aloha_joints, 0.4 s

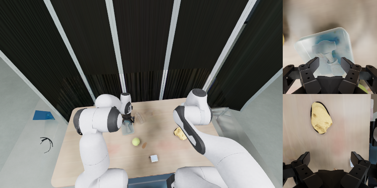R joints -1 -41 1 -154 1 114 46, 331 -246 312, 2 0 -100, -100 2 -2, 85. L joints 3 26 -11 -124 5 131 -52, 473 175 40, -32 3 -95, -8 -100 0, 50. Camera -82 46 1112, 65 -1 -76, -2 -100 -1
[0.053, 0.445, -0.199, -2.168, 0.087, 2.281, -0.910, 0.58, -0.012, -0.723, 0.015, -2.691, 0.016, 1.983, 0.796, 1.00]

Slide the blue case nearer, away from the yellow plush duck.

[0.052, 0.410, -0.202, -2.241, 0.107, 2.324, -0.881, 0.59, -0.012, -0.723, 0.015, -2.691, 0.016, 1.983, 0.796, 1.00]
